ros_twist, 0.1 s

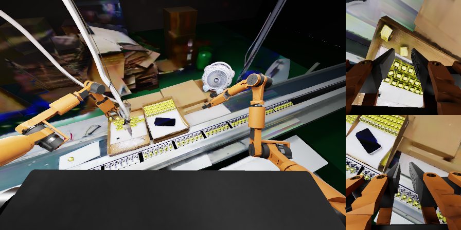R 584 -219 339, 32 38 -87, 76 -65 0, 18. L 614 449 180, 9 -4 -100, 72 -68 9, 34. Base. Camera 55 -2 921, 61 0 -79, 0 -100 1

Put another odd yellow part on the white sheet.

right_twist: {linear: {x: 0.000, y: 0.000, z: 0.000}, angular: {x: 0.00, y: 0.00, z: 0.00}}
right_gripper: {position: 0.019}
left_twist: {linear: {x: 0.013, y: 0.004, z: -0.013}, angular: {x: 0.04, y: -0.01, z: 0.00}}
left_gripper: {position: 0.035}
cmd_vel: {linear: {x: 0.000, y: 0.000}, angular: {z: 0.00}}
